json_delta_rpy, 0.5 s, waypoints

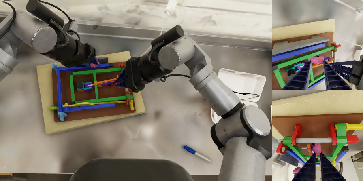R 433 -29 108, -4 50 -87, -99 -13 -4, 12. L 488 65 139, 16 -50 -85, 11 -85 51, 31. Camera 142 10 878, 32 -13 -94, 1 -99 14

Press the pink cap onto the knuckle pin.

{"right": {"position": {"x": -0.1, "y": 0.3, "z": 0.0}, "grip": 0.00}, "left": {"position": {"x": -4.6, "y": -53.4, "z": -8.3}, "rotation": {"roll": -4.7, "pitch": 0.0, "yaw": 0.6}, "grip": 0.00}}
